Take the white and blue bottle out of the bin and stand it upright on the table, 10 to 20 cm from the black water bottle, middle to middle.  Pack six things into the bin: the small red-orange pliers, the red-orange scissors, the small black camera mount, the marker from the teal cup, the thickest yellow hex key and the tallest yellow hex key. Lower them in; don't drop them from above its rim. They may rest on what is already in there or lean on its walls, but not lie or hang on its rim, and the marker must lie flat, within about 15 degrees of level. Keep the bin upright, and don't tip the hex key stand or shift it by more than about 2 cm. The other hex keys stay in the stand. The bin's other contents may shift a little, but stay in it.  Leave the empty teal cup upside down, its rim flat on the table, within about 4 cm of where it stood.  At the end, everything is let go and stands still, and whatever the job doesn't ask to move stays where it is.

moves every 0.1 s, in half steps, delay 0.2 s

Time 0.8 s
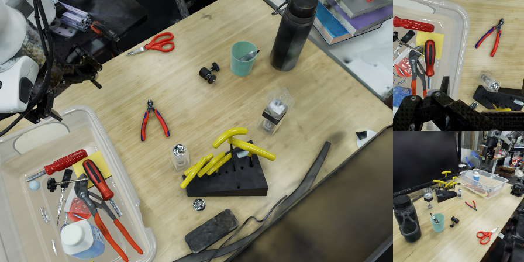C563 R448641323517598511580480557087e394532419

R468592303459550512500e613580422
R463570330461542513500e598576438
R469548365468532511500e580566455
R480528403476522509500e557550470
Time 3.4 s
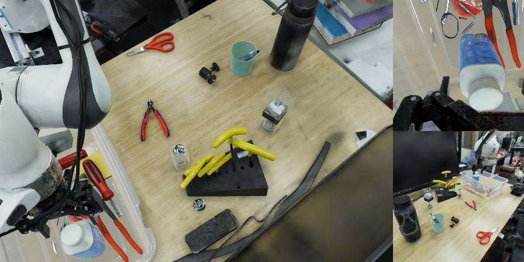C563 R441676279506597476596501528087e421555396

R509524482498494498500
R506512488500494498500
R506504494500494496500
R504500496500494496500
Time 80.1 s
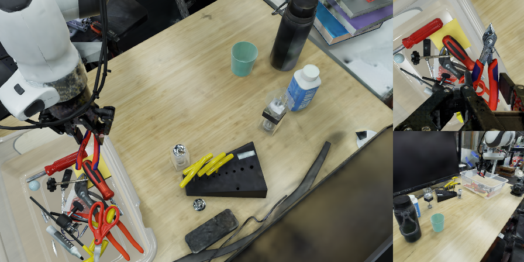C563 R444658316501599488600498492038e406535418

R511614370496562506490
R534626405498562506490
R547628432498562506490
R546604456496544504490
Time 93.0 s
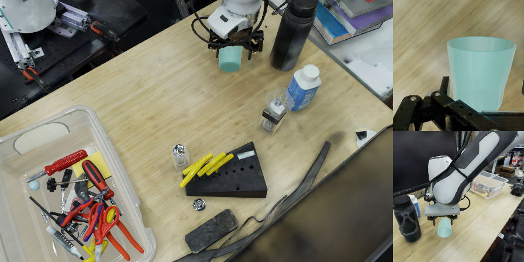C563 R528697406500599516600501492087e445561439

R511508528582494491500
R517518523578496491500
R519524521564496492500
R521524521552496492500
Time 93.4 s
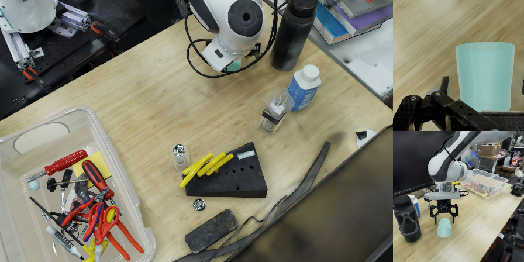C563 R526696408502584555600502493087e445566422

R523516523534496493500
R523506525520496493500
R521498527512498494500
R517492527508498494500
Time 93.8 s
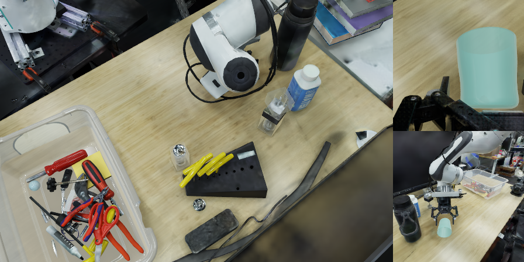C563 R527700407503572569600502494087e447575412

R513490523508498496500
R509492520508498496500
R505496514506498498460
R502500508502498498460
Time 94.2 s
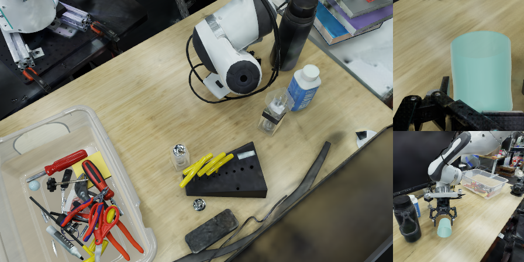C563 R529699409503570571600501494087e447576411

R500502504500500498460
R500502502500500500460
R498502502500500500460
R498502500500500500460
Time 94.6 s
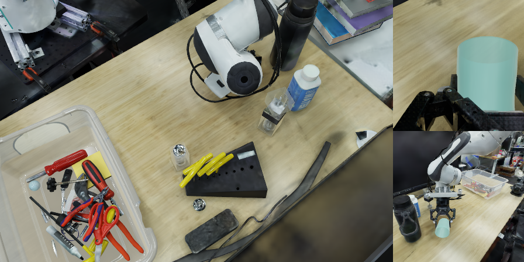C563 R529699410504569572600500495069e448577412

R498496500492498502460
R498490500486498501490
R500484494466494503490
R498478488446490502490
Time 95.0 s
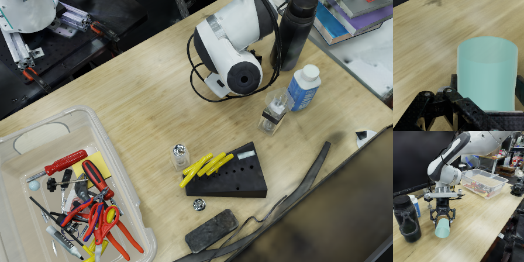C563 R529699411503569572600500495069e448576413

R497472484428488503490
R493466486418488503490
R489464482414488501490
R485464479414488497490
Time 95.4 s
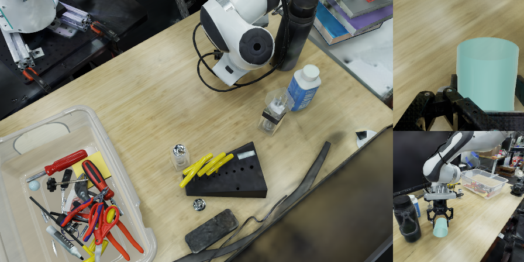C563 R533698409499587550600499503069e448570423

R485466473414488495490
R485466469416488493490
R489468468418488489490
R493470468418488487490
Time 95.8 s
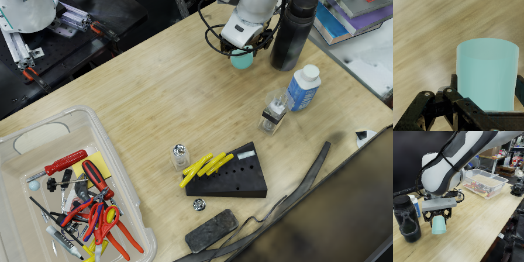C563 R535695406498600507599501512069e446563442

R495474470421486483490
R501480470421486481490
R505490472421484479490
R509496472419484479490
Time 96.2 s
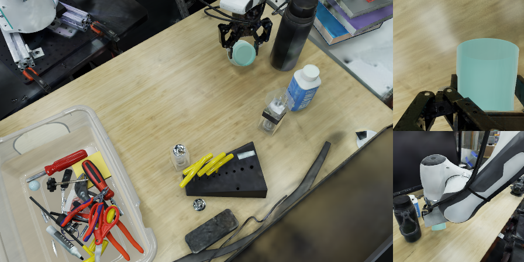C563 R535691402505594467598501519069e444564461

R509502476425484479490
R513502478431484477490
R513506480451486482490
R513508480466490487490
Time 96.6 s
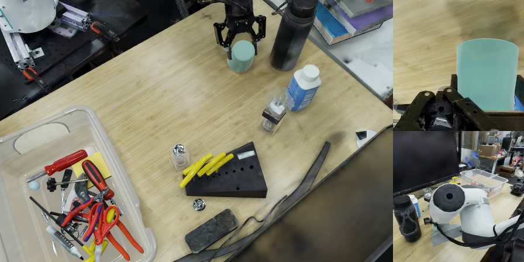C563 R535692401515576436597502525069e441576483

R511514480482494491490
R509516484492496494490
R510508490498496494490
R512502496
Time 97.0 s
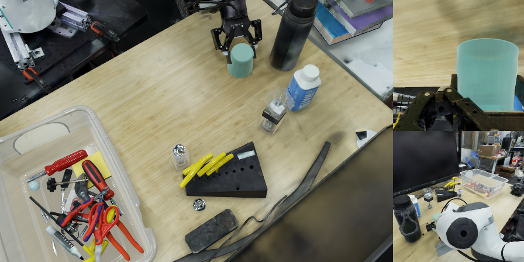C563 R535695399520565427596502528069e439590494

R510498500
R510498500
R508498500502498496519
R508500500502498496519
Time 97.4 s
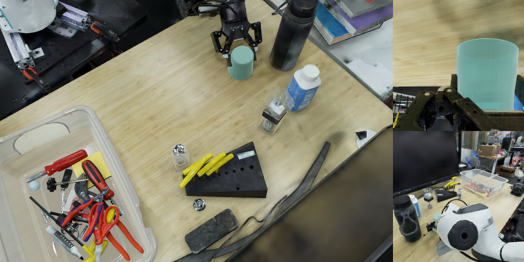C563 R535696398521564426596502529069e439592494

R506500500502500498519
R502502500502500500513
R502502500500500500505
hold
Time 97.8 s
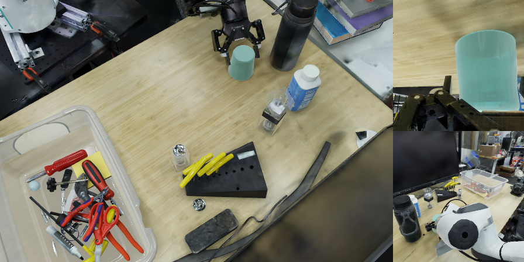C563 R536695398522564426596500529088e439592494

R500502504
R500502504
R498502504
R498502502
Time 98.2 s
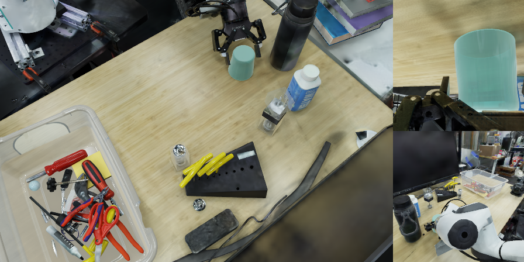C563 R537695398523564426596500529087e439591494

R498502502
R498502502
R498502502
hold
R496480510
R491458520
R489436528502500502500
R483418531
R463404527516502509500
R447396522528502513500
